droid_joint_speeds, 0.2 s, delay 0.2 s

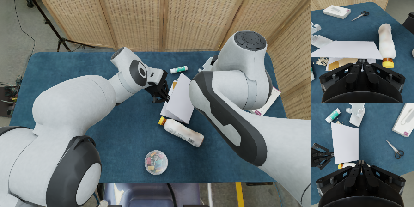R joints -6 -1 9 -130 0 129 -21, 518 -222 228, 0 0 -100, -37 -93 0, 1. L joints -10 40 -10 -98 -44 125 79, 574 -77 80, -25 -62 -75, -93 37 1, 1. Camera 245 -13 868, 36 0 -93, 0 -100 0

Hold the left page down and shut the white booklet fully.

[0.00, 0.00, 0.00, 0.00, -0.01, -0.01, 0.00, 1.00, 0.00, 0.09, 0.09, 0.04, 0.10, 0.06, 0.03, 1.00]
